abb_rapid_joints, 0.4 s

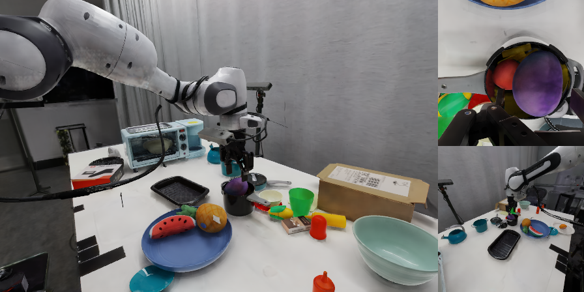R joints -1 48 9 -68 -9 117 6, 759 61 124, 1 -1 -100, -6 100 -1, 73. Camera 353 -469 440, 52 80 -29, 83 -56 -5
MoveAbsJ [-1.4,47.8,9.4,-68.3,-8.6,117.0,5.5], vmax, fine, tool0;
g_MoveTo 72.8;

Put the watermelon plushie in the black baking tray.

MoveAbsJ [-2.6,22.2,9.1,-108.3,-4.9,130.9,20.1], vmax, fine, tool0;
g_MoveTo 73.1;
